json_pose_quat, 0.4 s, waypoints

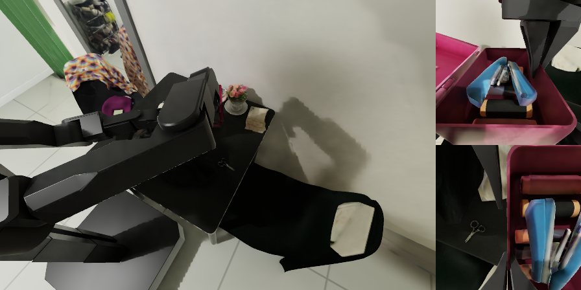R 535 -308 195, -1 8 -100, 85 52 3, 2. L 535 -231 175, 53 -84 -9, -84 -54 0, 92. Camera 129 -572 805, 46 25 -85, 48 -88 0
{"right": {"position": [0.535, -0.308, 0.195], "rotation": [0.024, -0.488, -0.872, -0.030], "gripper": 0.002}, "left": {"position": [0.535, -0.231, 0.175], "rotation": [0.325, 0.647, -0.355, 0.592], "gripper": 0.092}}

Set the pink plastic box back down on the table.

{"right": {"position": [0.534, -0.308, 0.198], "rotation": [0.027, -0.489, -0.871, -0.033], "gripper": 0.000}, "left": {"position": [0.528, -0.221, 0.176], "rotation": [0.323, 0.649, -0.351, 0.592], "gripper": 0.093}}
